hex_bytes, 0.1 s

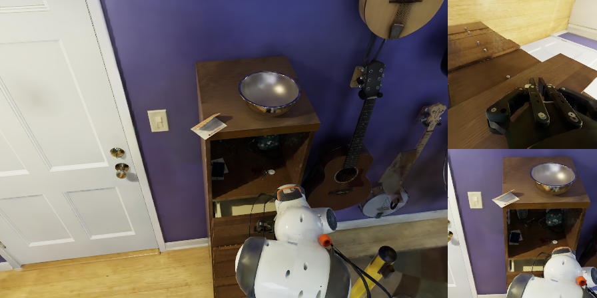R 137 1128 667, -59 74 33, -80 -59 -10, 12. Camera 1278, 0 71 70, 100 0 0

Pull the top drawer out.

8AC8067B1800800800FFF
